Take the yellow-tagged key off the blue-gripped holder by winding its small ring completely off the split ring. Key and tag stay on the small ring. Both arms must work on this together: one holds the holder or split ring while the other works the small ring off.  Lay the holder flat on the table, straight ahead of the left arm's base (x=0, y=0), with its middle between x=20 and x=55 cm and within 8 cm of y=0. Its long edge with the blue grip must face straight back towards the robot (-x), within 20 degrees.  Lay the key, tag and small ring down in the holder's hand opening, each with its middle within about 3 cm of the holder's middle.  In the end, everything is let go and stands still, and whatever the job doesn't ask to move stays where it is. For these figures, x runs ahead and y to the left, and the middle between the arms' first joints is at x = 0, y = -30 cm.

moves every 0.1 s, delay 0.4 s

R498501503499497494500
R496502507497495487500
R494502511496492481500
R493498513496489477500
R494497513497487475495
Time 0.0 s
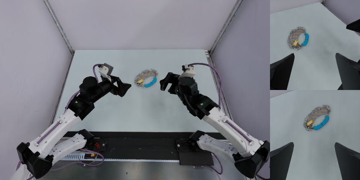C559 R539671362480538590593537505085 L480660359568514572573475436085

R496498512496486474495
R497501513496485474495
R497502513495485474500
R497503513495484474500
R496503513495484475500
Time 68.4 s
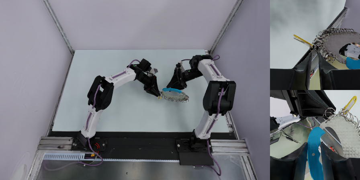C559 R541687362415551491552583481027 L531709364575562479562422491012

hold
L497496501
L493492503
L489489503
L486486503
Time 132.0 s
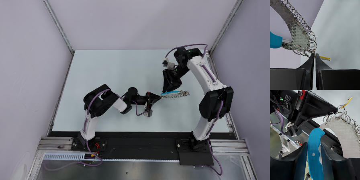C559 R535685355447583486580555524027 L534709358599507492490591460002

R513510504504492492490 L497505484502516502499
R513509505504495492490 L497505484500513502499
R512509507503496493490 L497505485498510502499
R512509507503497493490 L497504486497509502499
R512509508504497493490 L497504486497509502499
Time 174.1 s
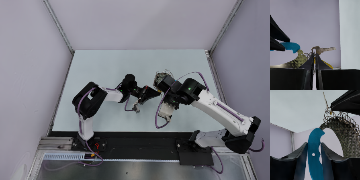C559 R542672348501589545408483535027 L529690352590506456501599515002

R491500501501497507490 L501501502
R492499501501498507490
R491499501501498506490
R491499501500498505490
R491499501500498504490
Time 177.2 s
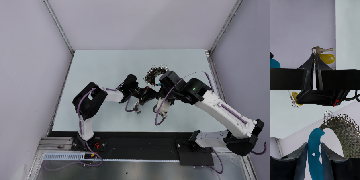C559 R531667353478584550412461526027 L530692351590508457497599511001

R547523488489514472490 L498496501
R550522488491513472490 L498498500
R552521487491512473490 L498499500
R553520486492511473490 L499499499
R551519487492511473490
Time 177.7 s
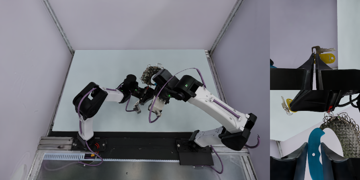C559 R526668354479586547412462530027 L530691351590507457499599513001

R551520487492510473490
R549519487492509474490
R546516487493507476490
R542512486494505479490
R537510486494504482490
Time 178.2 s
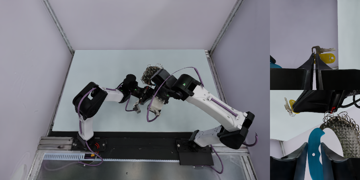C559 R527669354483587546412465533027 L530691352590506457499599513001

R531509486494502484490
R526509486493501487490
R520509487493500489490
R516508488494500492490
R512507490495500494490
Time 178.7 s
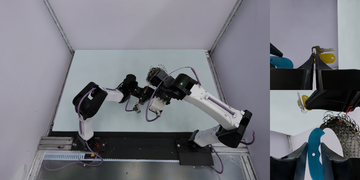C559 R533671354496588546411475539027 L530691352590506457499599513001

R508505493496500496490
R505504495497500497490
R502503497
R500502498
R499502499
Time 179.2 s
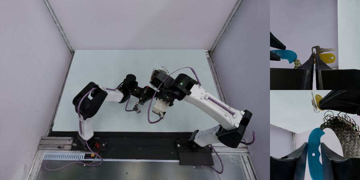C559 R538672351504590543410484541027 L530691352590506457499599513001

R499502499
R499502500
R498501500
R498501500
R498501500
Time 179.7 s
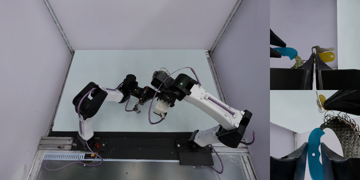C559 R539672350506591542410487541027 L530692351590507457499599512001

R498501500
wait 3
R502492498498500505490 L495505502
R506483496497501509490 L490510504
R508478502496506515490 L483514513496497503499
R508472509497509519490 L478516521490494507499
R505473515498511522490 L474517525485491511499
R501477516497511523490 L472519524481490513499
R491489512493509523490 L470520523479489514499
R482498510490508523490 L469522523477488515499
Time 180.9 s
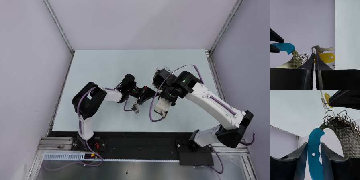C559 R541671351502593537413483546027 L527693354591507459497599510001

R473505507488506524490 L467524523476487516499
R468505506488506525490 L466524524475486516499
R463501507490506527490 L464521523476485515499
R461498509491507529490 L463517523477485513499
R458496511491507529490 L462515521477485513499
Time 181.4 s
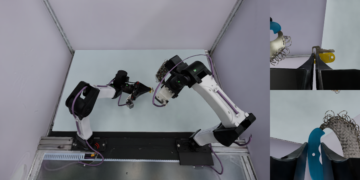C559 R543668355486595529427470562027 L515697364595512471484598490001

R457495513491508529490 L461513519477484512499
R456495514490508529490 L459512517476484512499
R455494516490508529490 L458511515476484511499
R455494519490510528490 L456508514476484511499
R455495522491511527490 L455505513477484510499
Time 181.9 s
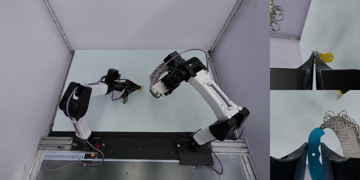C559 R533673357465593515442467574027 L500703373596522485474589462001

R464494519494508522490 L468504507482488508499
R463496522495509521490 L468501505483488507499
R461500525494511520490 L466500504482488507499
R464500524496509518490 L470499505485489506499
R459504524496509518490 L467496506485488506499
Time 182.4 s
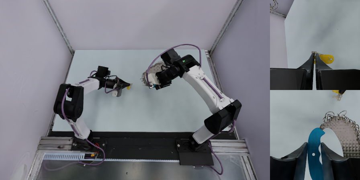C559 R521677362445583507462467586027 L483705380595531500476574437001

R456504522496509518490 L467497503485488506499
R452502521497509519490 L467496502485488505499
R445502518497507520490 L463494502485487505499
R441502514497506521490 L462494500485487505499
R440501512498505521490 L463494499485487505499
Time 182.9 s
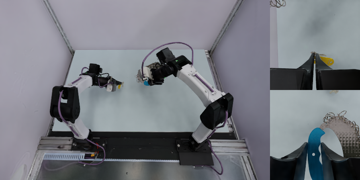C559 R513682369436576508480473594027 L471704383592539509481562423001

R439499509498505522490 L463494497485487505500
R439498507498504522490 L462495495484487505499
R439496505498503522490 L463495494484487505500
R439494502499501522490 L462496492484487504499
R439493499499500521490 L462497490484487504499
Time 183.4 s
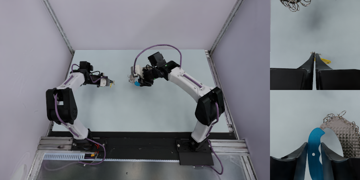C559 R498691373427568510496480598027 L456702385586547519492550414001

R440492497500499520490 L463498489485487503499
R441492495501499519490 L463498488485486503499
R442493492502499518490 L463498486485486503499
R444493491503499517490 L464497486485487502499
R446496490504500516490 L463497485485487502499
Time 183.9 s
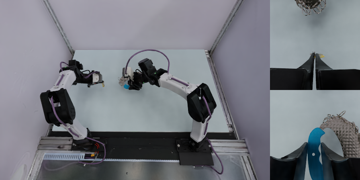C559 R481699373419558510505490599027 L441700384579555526505537407001

R449499491505501514490 L463497483485486502499
R453501491505502513490 L464499481484486502500
R458506492504502511490 L464499479484486501499
R462510491503502509490 L464497478485486501500
R466512491503502508490 L465497478485487501499
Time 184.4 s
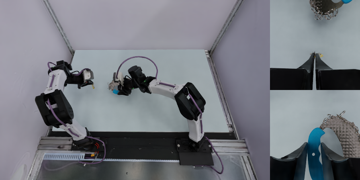C559 R464707367413549506505496600027 L425698381571562533521526406001

R462511494503502508490 L466498475485486501500
R458508496504501508490 L467498474485486501500
R455503499505501509490 L469499474486487500499
R460488504507501511490 L478498480489491500499
R463484504506501510490 L483497483490492499499
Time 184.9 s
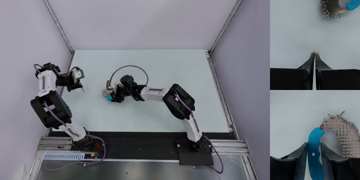C559 R453719361413549506507501600027 L410697375562569537538515409001

R467486504505501509490 L487498485491494499500
R466487505505501509490 L487498485491493499500
R469488504505500509490 L487499486492494499500
R473488502505500508490 L490499488493495498499
R476488502505500507490 L493499490494496498500
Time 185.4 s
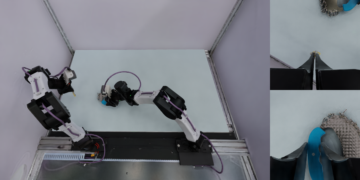C559 R444727359412547507508500600026 L399697368554575538551507414001

R478488501504500507490 L494498491494496498500
R478489499504499506490 L494499492494497498500
R478489499503499506490 L494498493495497498500
R479490499503499506490 L494498493495497498500
R483490498503499505490 L497500494495498498500
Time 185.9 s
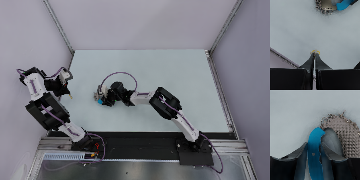C559 R437728361411544509509499600026 L394696364550578538557503418001

R486490497503499505490 L499500496496499498500
R488489497503499505490 L501500497496500497500
R488489497503499505490 L501500498497500497500
R488489497503499504490 L501500498497500497500
R488489497503499505490 L501500498497500497500
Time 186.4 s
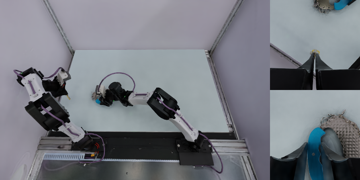C559 R434728362410542509509498600026 L392696362548579538560502420001

R489489498503499504490 L501501499497500498500
R492489499502499504490 L501503499497500498500
R494489502502500503490 L501504499497500498500
R497490504502500503490 L501503500
R497490505502500503490
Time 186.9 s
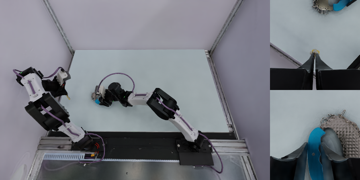C559 R433728361410542509509497600026 L392695362548579538560501420001

R498491504502500503490
R498491504502500503490
R499493503
R500495503
R501496502
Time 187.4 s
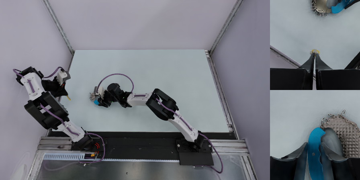C559 R431728360409541509508497600026 L392696361550579535560498420001

R501497502
R501498501
hold
hold
hold
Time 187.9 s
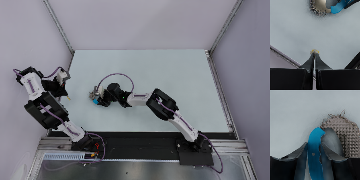C559 R430726360408538509508496600026 L392696361550579535561497420001

hold
hold
hold
hold
hold
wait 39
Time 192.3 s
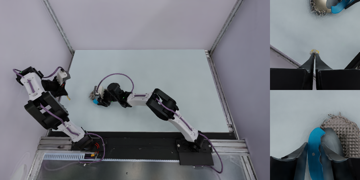C559 R430726360408538509508496600026 L392696361550579536561498420001

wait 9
R500504499
R500508498
R500512497
R499515498
R499515496
R498515494
R498517491
R498519489
R498520486
R498522483498500497490
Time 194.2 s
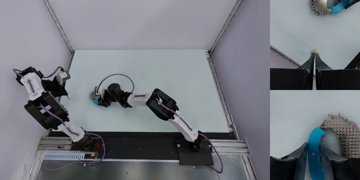C559 R431727360408538509508495600026 L392696361550579536561498420001

R498523482498500497490
R499523481497500496490
R500522485497501496490
R500522485497501496490
R501522485497501496490
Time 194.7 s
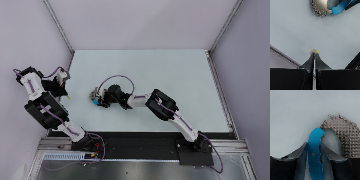C559 R430727359407535510508493599026 L392696361550579536561498420001

R501522484497501496490
R501522482496501496490
R501521484496501496490
R501520487496501496490
R502520489496501496490
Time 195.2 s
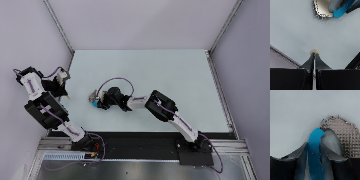C559 R429728356407535510508493599026 L392696361550579536561498420001

R502520490496501496490
R502520491496501496490
R503520491496501496490
R503520491496501496490
R503519492496501496490
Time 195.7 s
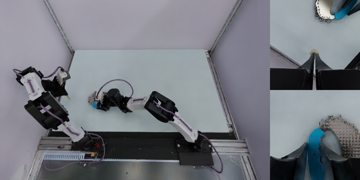C559 R429728354407535510508492599026 L392696361550579536561498420001

R503518493495500496490
R504518495495500495490
R505518497496500495490
R505518498496500495490
R505518498496500495490
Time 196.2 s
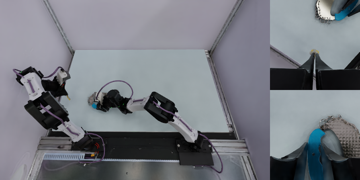C559 R429728353407534511509492599026 L392696361550579536561498420001

R505517498496500495490
R505517498496500495490
R505516498497500496490
R504515498497500496490
R504515498497500496490
R504515498497500496490
R504514498497500496490
R505513498498500497490
R505512498498500497490
R505511498498500497490
R504510499498500497490
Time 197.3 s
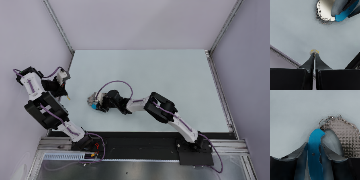C559 R428729353407534511509493599026 L392696361550579536561498420001

R504509499498500498490
R504507500
R503506500
R503506500
R503506500
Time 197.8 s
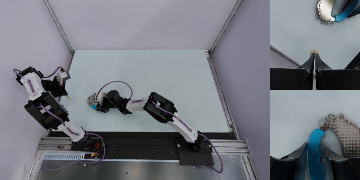C559 R428730352407535510508494599026 L392696361550579536561498420001

R504506500
R503506500
R503506500
R503506500
R503506500
R503506500
R503504500500500498514
R503502500500500498510
R503502500500500498509
R500500500500500500500
R500500500500500500500
hold
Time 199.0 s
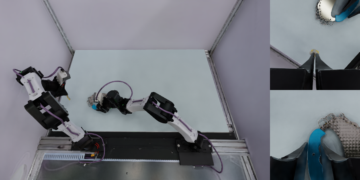C559 R429731352407536510509497600031 L392696361550579536561498420001

hold
hold
R500500500503499500500
R500501500504498500500
R500501500504498499500
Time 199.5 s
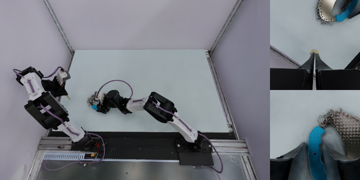C559 R429731352408537510512502599036 L392696361550579536561498420001

R500501500504498499500
R500498498504498499500
R500496497504498499500
R499497492504498499500
R499497487504498499500
R498497483504498499500
R498497480504498499500
R498497478504498499500
R498497475504497499500
R497497473503497499500
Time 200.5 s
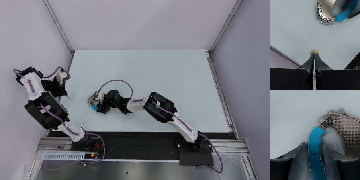C559 R429731352408537510512504599036 L392696361550579536561498420001

R497497472503496498500
R497497473503496498500
R497497475503495498500
R497497477503495498500
R498497479503494498500
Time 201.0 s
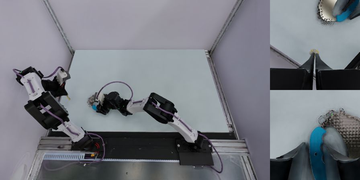C559 R429731351408536513515503599036 L392696361550579536561498420001

R498497479503494498500
R498497479503494498500
R498497479503494498500
R498497479503494498500
R498497479503494498500
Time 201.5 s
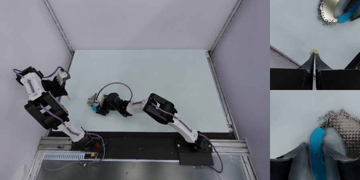C559 R429731349408536514516503599036 L392696361550579536561498420001

R498497479503494498500
R498497479503494498500
R498497479503494498500
R498497479503494498500
R498497479503494498500
R500500500500500500500
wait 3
R500500498503498499500
R500500498503498499500
R499500498504498499500
R500500498504498499500
R500500498504498499500
R500497499504498499500
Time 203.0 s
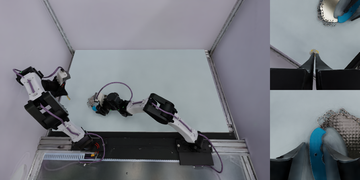C559 R429731349408536514517506598036 L392696361550579536561498420001

R499493500504498499500
R500490500504498499500
R500487501504498499500
R500479501504498500500
R500471501504498500500
R500463501505498500500
R500456501505498500500
R511449502507499500500
R521441504509499501500
R523438506511500503500
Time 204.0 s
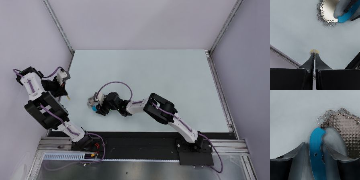C559 R429731349408538513517508598036 L392696361550579536561498420001

R526432511513500505500
R524427516515501508500
R514426521517501511500
R500426524518500514500
R486426525520499517500
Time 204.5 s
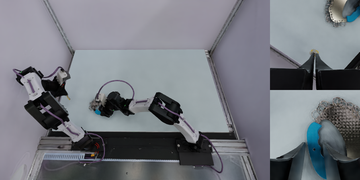C559 R438731344415551509518513597036 L392696361550579536561498420001

R480426525521499519500
R480426525521499519500
R480426525521499519500
R479426525520499520500
R478428523519499520500
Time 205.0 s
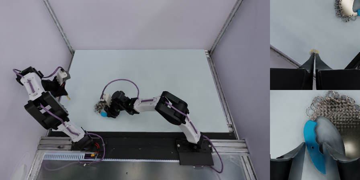C559 R448731342420559508521516597036 L392696361550579536561498420001

R484432519517499518500
R498439515514500515500
R514448512510501510500
R520462509507502507500
R527471508505503504500
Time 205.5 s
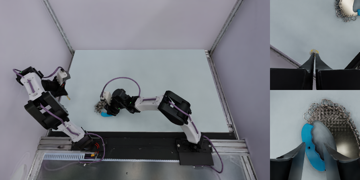C559 R448724345418556512520509598036 L392696361550579536561498420001

R531479505504503502500
R529486502502502500500
R531484504502503500500 L512503503499504501500
R532481506502504501500 L524505507498509502500
R529485504502503500500 L528507508498510503500
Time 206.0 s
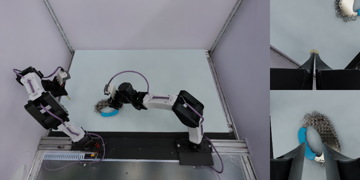C559 R455708349415549519522500598036 L392696361550579536561498420001

R532486504502504500500 L534509506497512503500
R533488505502504500500 L533511504496511504500
R531493504501504499500 L528510503496509504500
R534494505501505499500 L531511502496510504500
R534493505501505500500 L532512501497510505500
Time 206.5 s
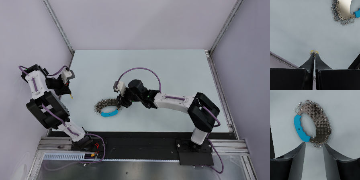C559 R470702351418551524527499596036 L398696364552580531553499415001

R531497503500504499500 L528511500497509505500
R533496504500505499500 L530511499497510505500
R534496505500505499500 L530510499498511505500
R531500503499505499500 L527511497497509505500
R534500503499505499500 L530511496498510505500
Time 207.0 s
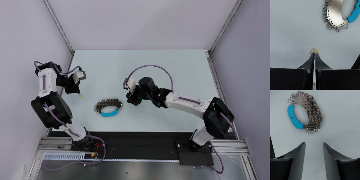C559 R485697352421554530534497594036 L411699366552583520539498408001

R534499502499505500500 L531511495498510506500
R530502501499504500500 L527511494498509506500
R532501500498505500500 L529511493498510506500
R528501498498504500500 L526511493499509506500
R527502498497504500500 L525511493499509506500
